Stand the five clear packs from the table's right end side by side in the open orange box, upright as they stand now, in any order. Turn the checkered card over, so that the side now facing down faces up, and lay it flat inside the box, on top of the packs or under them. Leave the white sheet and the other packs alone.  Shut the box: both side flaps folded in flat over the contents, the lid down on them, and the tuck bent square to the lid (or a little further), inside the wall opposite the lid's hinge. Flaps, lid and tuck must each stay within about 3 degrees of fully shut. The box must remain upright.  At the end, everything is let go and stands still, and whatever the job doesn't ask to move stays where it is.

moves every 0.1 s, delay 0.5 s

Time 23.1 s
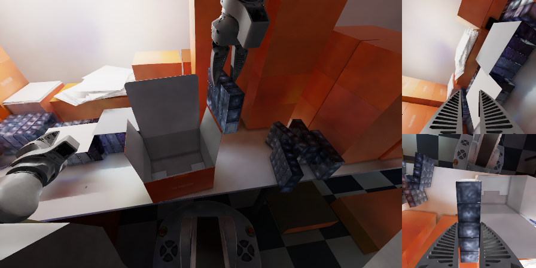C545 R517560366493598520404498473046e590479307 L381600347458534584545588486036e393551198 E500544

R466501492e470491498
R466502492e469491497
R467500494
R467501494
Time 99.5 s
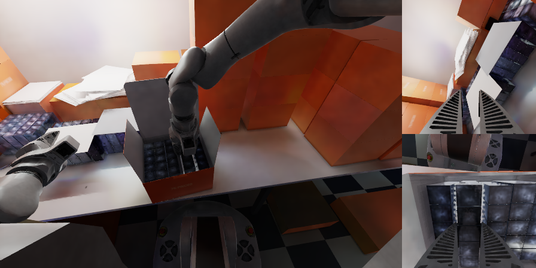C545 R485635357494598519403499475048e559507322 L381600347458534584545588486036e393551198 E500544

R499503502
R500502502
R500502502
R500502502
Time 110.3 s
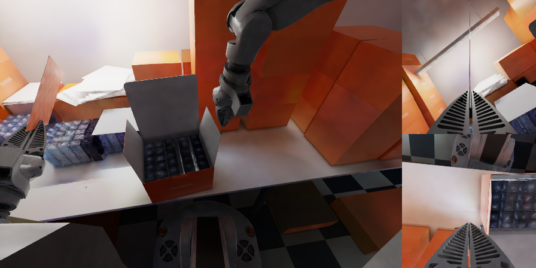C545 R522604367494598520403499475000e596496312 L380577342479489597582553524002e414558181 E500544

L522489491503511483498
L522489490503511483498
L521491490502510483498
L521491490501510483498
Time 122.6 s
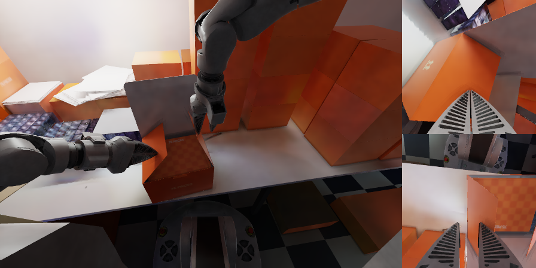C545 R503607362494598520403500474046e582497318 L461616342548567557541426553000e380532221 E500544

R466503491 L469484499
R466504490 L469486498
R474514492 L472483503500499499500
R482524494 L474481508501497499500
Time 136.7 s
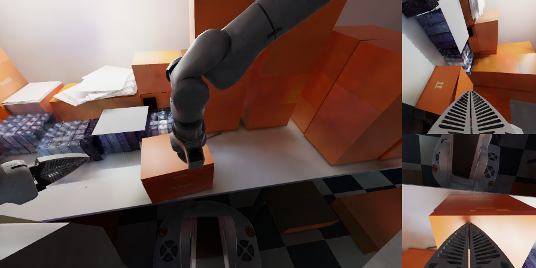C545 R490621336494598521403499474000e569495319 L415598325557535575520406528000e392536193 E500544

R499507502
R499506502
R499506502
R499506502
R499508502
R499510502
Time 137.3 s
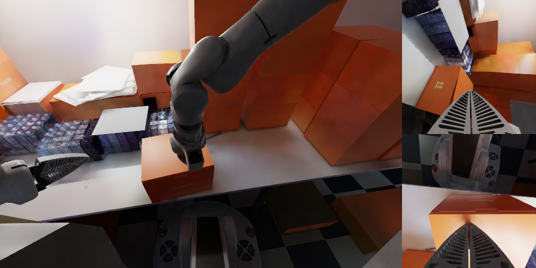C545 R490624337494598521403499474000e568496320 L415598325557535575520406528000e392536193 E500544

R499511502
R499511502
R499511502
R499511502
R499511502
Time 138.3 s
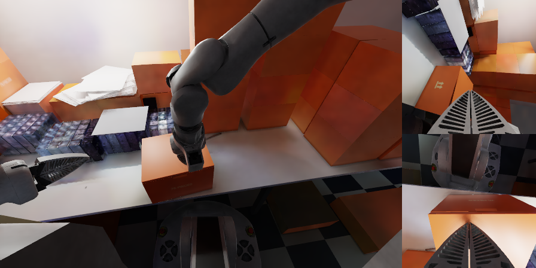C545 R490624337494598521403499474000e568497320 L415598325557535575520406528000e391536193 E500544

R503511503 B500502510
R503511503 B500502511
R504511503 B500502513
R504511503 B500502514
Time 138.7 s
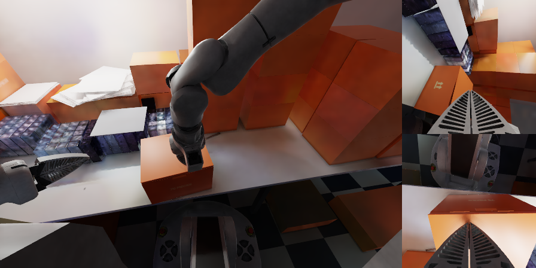C544 R489626338493598521403499474000e567498321 L414599326557534575520406528000e391537194 E500544

R506496505499501499514 L500500500500500500540 B500502515
R508481506499501499509 L500500500500500500540 B500502516
R508471505499501499508 L500500500500500500540 B500502517
R506465506500500500525 L500500500500500500525 B500502517
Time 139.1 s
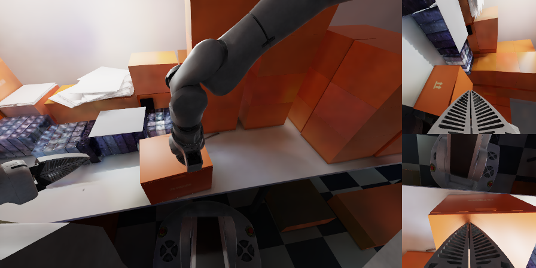C544 R488626338493598521403499474000e567498321 L414599326557534575520406528000e391537194 E500544

R510465508500500500525 L500500500500500499515 B500502513
R511467508500501500514e520489494 L500500500500500499505e497491502 B500502508
R506478505e514496497 Le497489502
R505483502500500501528 L500503500
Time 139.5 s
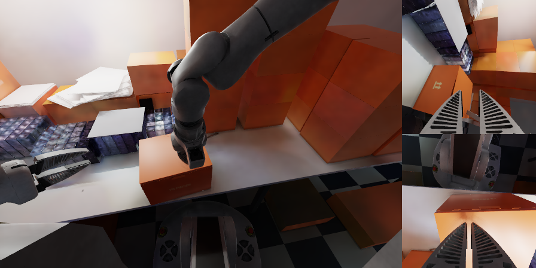C544 R490622339494598520403499474009e569496320 L414599326557534575520406528040e391537194 E500544

R505483502499500501528
R505482503499500500515
R504484504
R502487503
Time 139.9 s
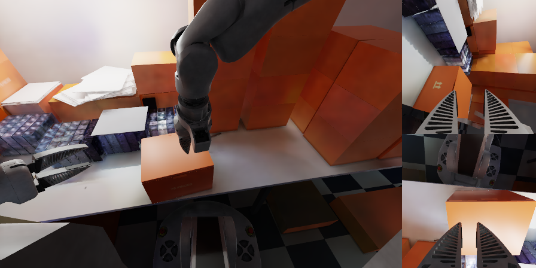C545 R495609341495598521403500475032e575489317 L415597325557534575520406527058e391534193 E500544

R502489502 Le498491502
R501490501 Le498491502
R501491501 L500502499
R501492501
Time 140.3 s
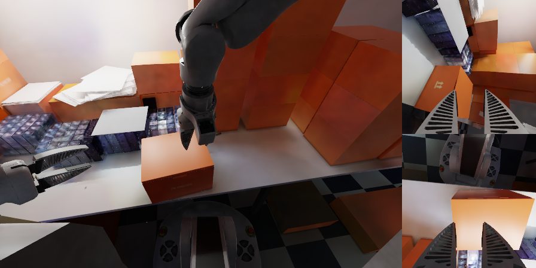C545 R497604342494598520403500474059e579487315 L415597325557534575520406528058e391533194 E500544

R501491501
R500491501
R499494501
R499496500
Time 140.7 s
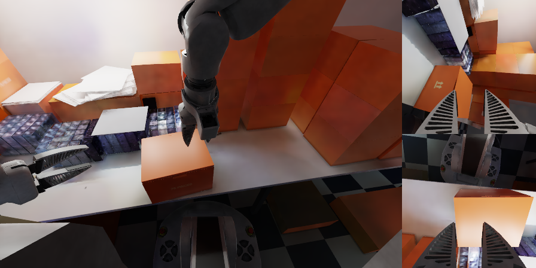C545 R498601343495598520403500474059e580486314 L415598325557534575520406528058e390532194 E500544

R499496499
R499496499
R499497499
hold
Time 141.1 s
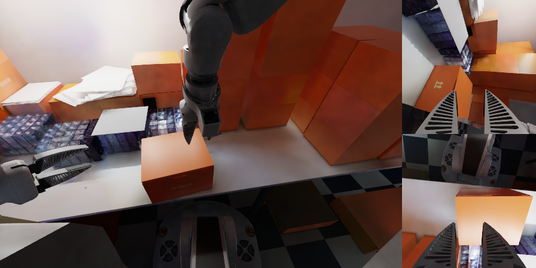C545 R499599343495598520403500474059e581485314 L415597325557534575520406528058e390531194 E500544

hold
hold
hold
hold
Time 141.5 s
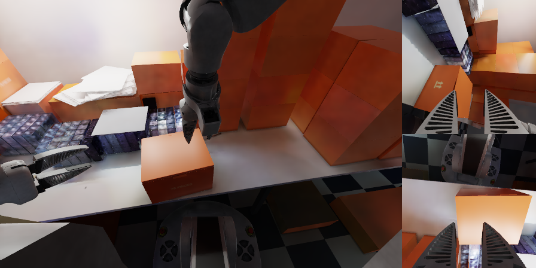C545 R499598343494598520403500475059e581485313 L415597325557534575520406528058e390531194 E500544

R497502495503493498500 L510509498500502500495
R495503489506486497500 L520518496501505500495
R494505485506482496500 L526520497502507499491
R494505485506482495500 L526518497502507499494
R494505486507482495500 L525517497501507499491e496508511
R494505485506481496500 L526518496501507499493e495506512
R494505485506482496500e491500502 L525520497501506499491
R494505485506482495500 L524520497501506499494
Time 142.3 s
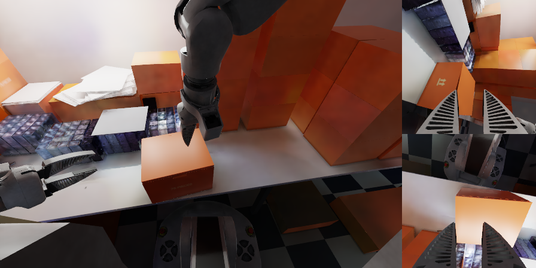C545 R498599340494597524407504464059e580483313 L419603323560534572521406527052e390534195 E500544

R494508484506482495500 L524518500501506499493
R495508485506482494500 L524517503501505499495
R494508485506482494500 L520513507501503500500
R494508486507482494500 L516509509
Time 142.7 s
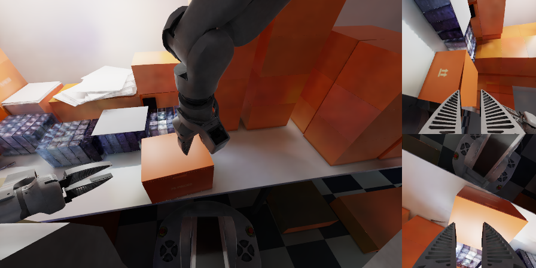C545 R495600335493595531419514442059e576481313 L430612321567533567523405523040e389539199 E500544

R495509486507483493500 L515507509
R495510485507483493500 L515506508
R494511486507482493500 L509502506
R494511485507482493500 L504499503
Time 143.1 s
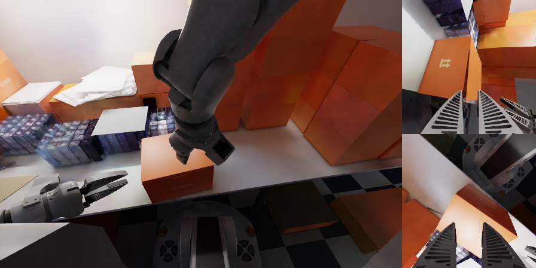C545 R493602329492592538437524426059e570480313 L439620320572532562523405521031e388544203 E500544

R494512486507483492496 L503499502
R495513486507484492500 L503499501
R494513486507483492500 L502499501
R494513485507483491500e462503490 L502499501
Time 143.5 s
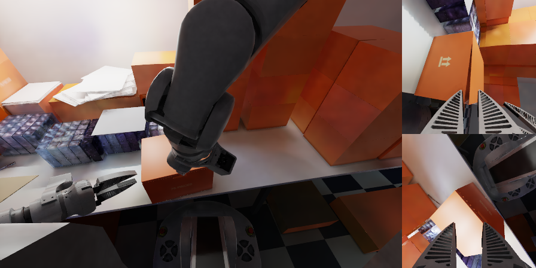C545 R491605324490589545458537417059e561480312 L444623323572532561524405521031e388547205 E500544

R496509490504490494500e474500491 L502499501
R496507493504491496500
R495508492505489496500
R496509491505489495500
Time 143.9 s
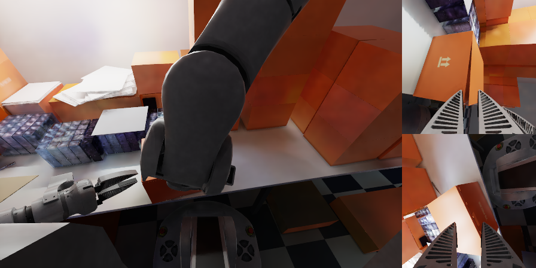C545 R488609319489585551482549415055e549480311 L444623323572532561524405521031e388547205 E500544

R497506494502493497500
R496504496502495498500
R496504495502494498500
R497504495503494497500
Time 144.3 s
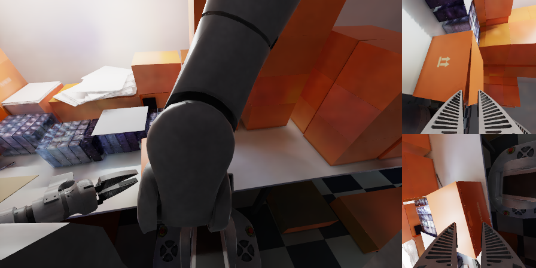C545 R487612315487582555499556417055e539481308 L445623323573532561524405520031e388548206 E500544

R497504496503494497500
R497505496502494497500
R497503497501496499500
R497501499
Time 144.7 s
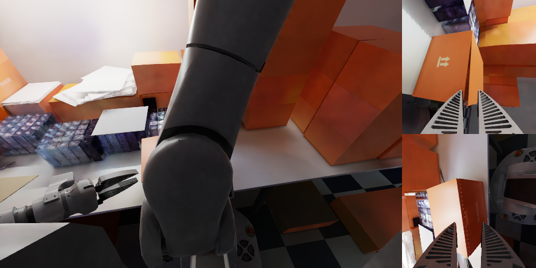C545 R486614313486581557509559420055e533483306 L445623324573531561524405520031e388548206 E500544

R498501499
R498501499
R498501499
R498501499
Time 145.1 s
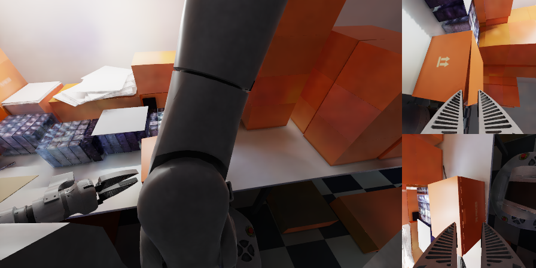C545 R485616312485579559517561422055e529484304 L445623324573531561524405520031e388548206 E500544

hold
hold
hold
hold
L504500501
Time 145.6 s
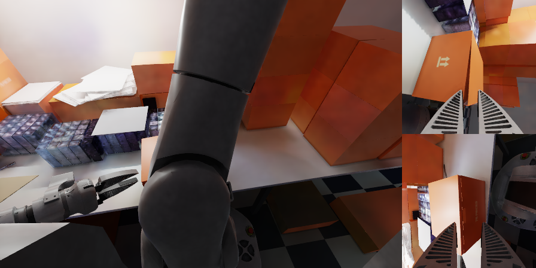C545 R485616311484579559518561423055e529484304 L445623324573531561524405520031e388548206 E500544

L508499502
L508499503501500499500
L508499503
L507497504
L507496504
L507490505
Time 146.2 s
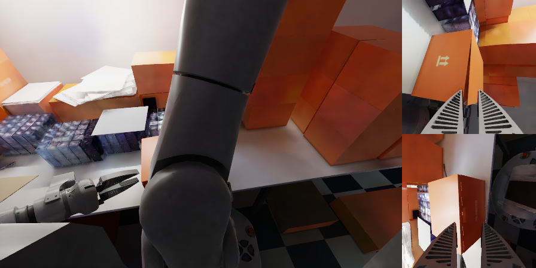C545 R485616311484579559518561423055e529484304 L446623324573531561524405521031e388548205 E500544

L506485505
L503477507
L501472507
L499471508
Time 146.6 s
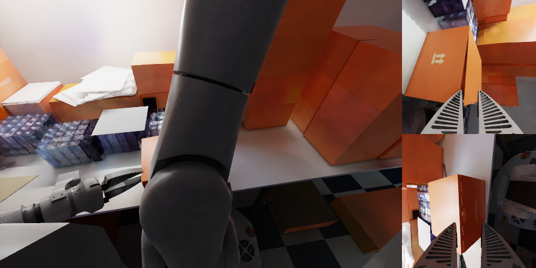C545 R485616311484579559518561423055e529484304 L450622325573530561523405520031e389549205 E500544

L498472509
L497473511
L497473512
L496474515
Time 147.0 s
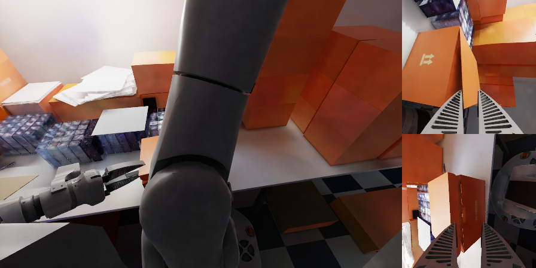C545 R485616311484579559518561423055e529484304 L452614328573530562522405520031e388546205 E500544

L496475516
L497487510
L497499503
L497503501
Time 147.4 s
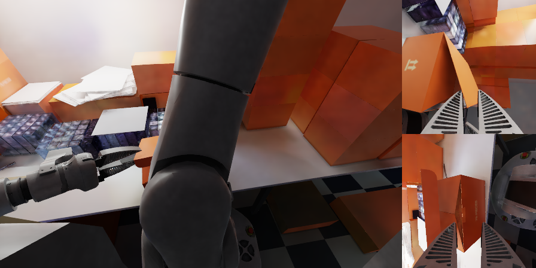C545 R485616311484579559518561423055e529484304 L451601332573530562522404519031e386541206 E500544

L498502501
L498502500
L498502500
L498501501
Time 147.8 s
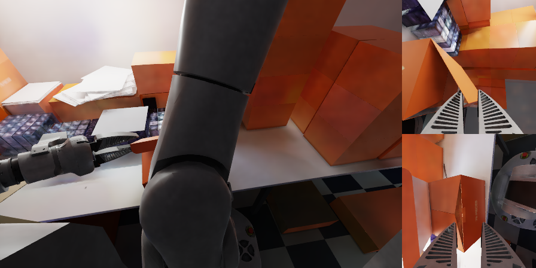C545 R485616311484579559518561423055e529484304 L450593337573530561523404519031e384536209 E500544

L498501501
hold
hold
hold
R498509510
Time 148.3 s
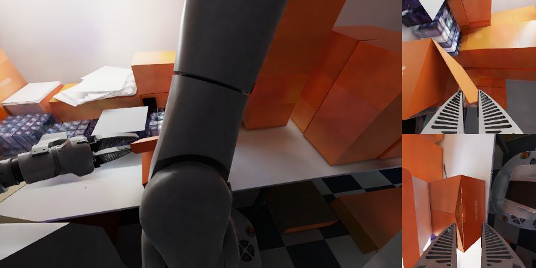C545 R485616311484579559518561423055e529484304 L450593336573530561523405520031e384536209 E500544

R496519519500499499500
R493523521
R494523520e506530518
R495524519500499499500e509536521
R496525516
R497516508
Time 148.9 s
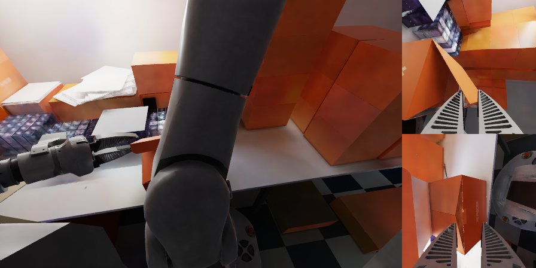C545 R484618314484579559518561423055e529486305 L449593337573530561523405520031e384536209 E500544

R498513504e509525512
R499515505e511531514
R500517505
R499515503
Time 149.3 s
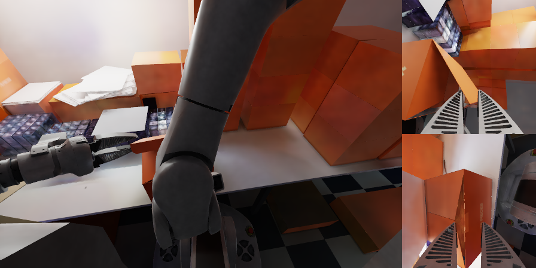C545 R482627323484579560520562424055e531496310 L449593337573530561523405520031e384536209 E500544

R499509502e508520507
R499507500e510521508
R499507500
R498505501
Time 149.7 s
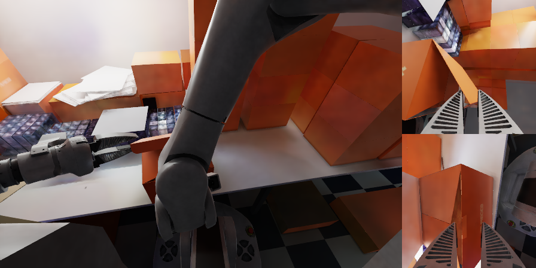C545 R481633326484579560520562424055e533505314 L449593337573530561523405520031e384536209 E500544

R499505503
R500504504e508512505
R501504504e510513506
R500500500500500500500 B500500500
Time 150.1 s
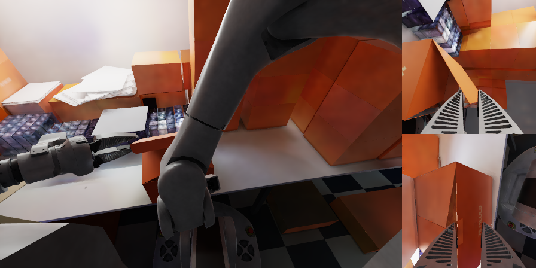C545 R481637327484579560520562424055e535511316 L449593337573530561523405520031e384536209 E500544

R500500500
R503502494499500499496
R503502495
R502501497
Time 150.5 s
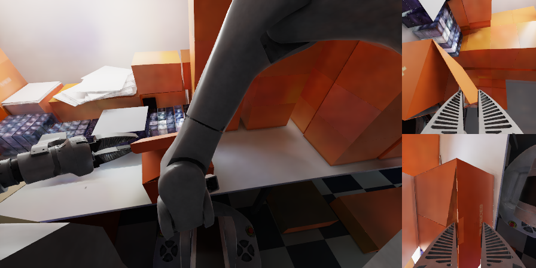C545 R480637328483578560520562425055e535513316 L449593337573530561523405520031e384536209 E500544

R502501498
R502501498
R505491493498502499500
R508480488498503499500
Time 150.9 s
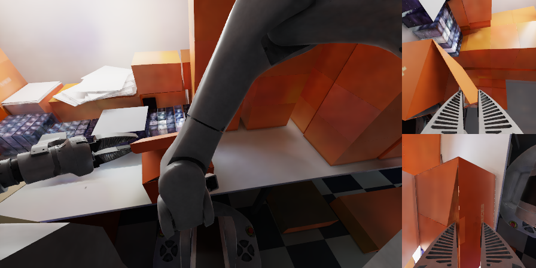C545 R480637328483578560521563425052e536514317 L449593337573530561523405520031e384536209 E500544

R507462485
R507450482
R504467492
R501488503e501486498
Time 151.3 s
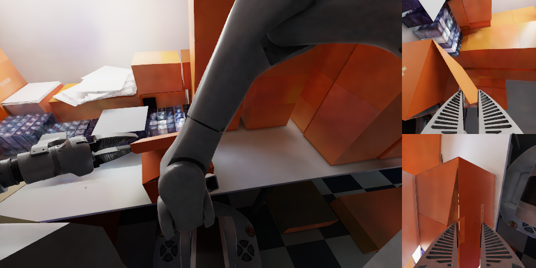C545 R480637327483578560521562424052e536513317 L449593337573530561523405520031e384536209 E500544

R500497503e500493498
R500498502
hold
hold
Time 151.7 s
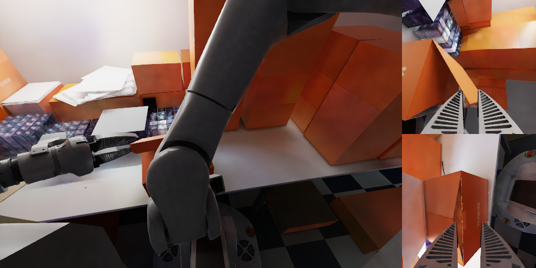C545 R483623319485580559519560423052e537504316 L449593337573530561523405520031e384536209 E500544

hold
hold
hold
hold
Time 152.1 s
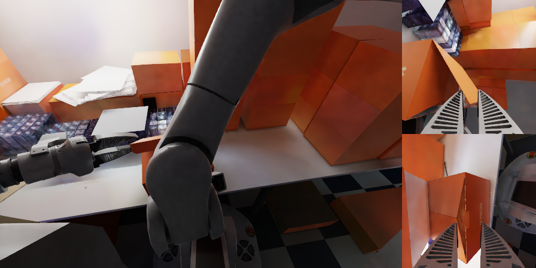C545 R483621320485579559520561423052e537501315 L449593337573530561523405520031e384537209 E500544

R501496501497506503494 L502511494
R502492502494513507494 L503522488
R501488504493516509492e518480501 L504524486
R501488504493516509495e516475499 L504522487
R500485506494516509492 L504521489
R500486506493516509495 L504520492
R500487505493516509492e520482499 L503519493
R501488505493516509495e517478496 L503518494
R501487508494516508492 L498513492
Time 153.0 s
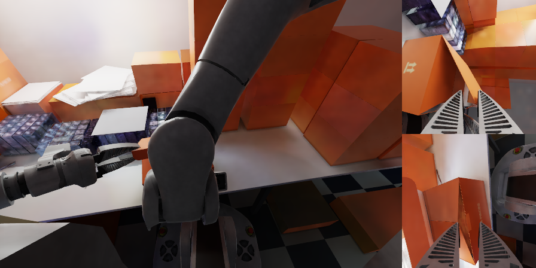C545 R485619320488583555501555417041e543497316 L450602332573531561523405520031e385540206 E500544

R503488508494516508495 L492509491
R501488508494516508493 L488504489
R500489507494516508500e518490498 L485500489
R499491509494517508494e516491497 L482497486
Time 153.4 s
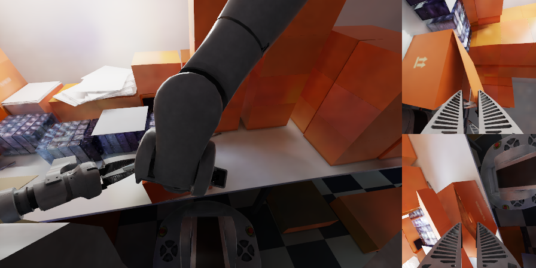C545 R486614321490587548475545414030e551491316 L451611329573531561523405520031e387544205 E500544

R501491514494517507500 L479494484
R501494514495515505494 L476488485499501500514
R502496513495514504500 L474483487498501500514
R502498510496512504500 L478484489498500500509
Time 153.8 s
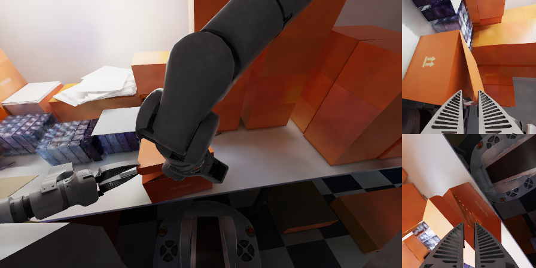C545 R488610323491590542452533418020e559487316 L447614325573530562523405519031e388544203 E500544

R501499510496512504500 L480480490499500498517
R501500510496512503500 L478477489500500498516e493471504
R501500511496512503500e504501501 L477477490500500499509e492467506
R502501514495514503500 L488494491
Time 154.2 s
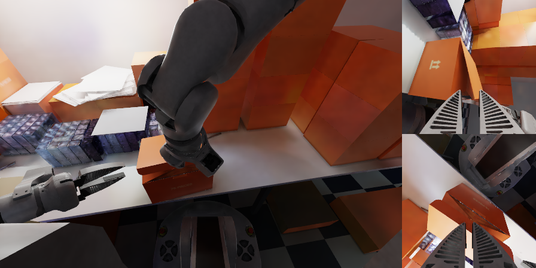C545 R488607327492593536433522429012e565486316 L437610321573531562524405519039e388540201 E500544

R501499517494517504500 L498502494
R502500518494518504500 L502501497e496488507
R503501518494518504500 L502500498e495485509
R504508513494517504495 L502502498
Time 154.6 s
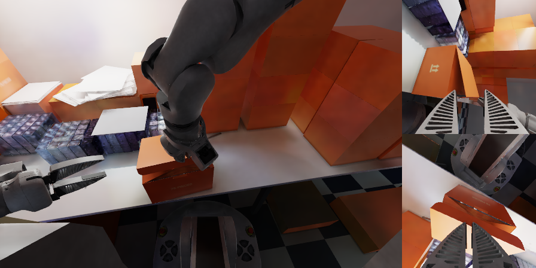C545 R488606330493595532421514440011e568487316 L427600317572530562523404518058e387533201 E500544

R504515509494516503495 L502501499
R504520501496509502495
R503521497499503500500 Le496489508
R502515496 Le496488508
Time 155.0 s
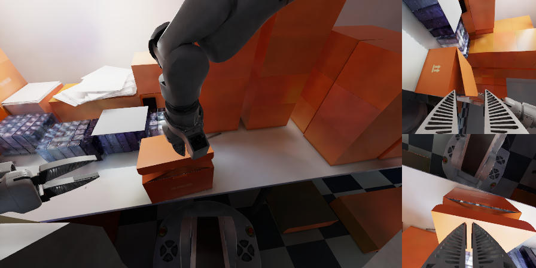C545 R489606335494597525409505458011e571489317 L425599316572530562523405519058e385527202 E500544

R501513498
R501514499
R501514498 L500498501
R501510499
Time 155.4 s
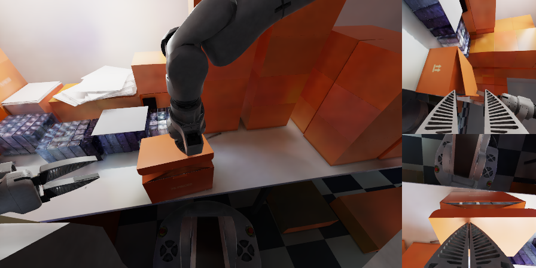C545 R490611338494598520403499475000e573494319 L425599316573531562523405520058e385525203 E500544

R501508500
R500507501
R500508500
R500508501
